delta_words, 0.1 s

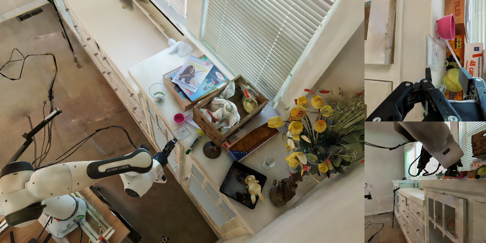R -39 1201 483, 48 38 79, 29 -92 26, 44. Camera 1245, 0 89 45, 100 0 0

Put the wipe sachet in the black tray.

R left 12 down 35 near 3 tipaway 6 cw 5 tipright 10 open 1
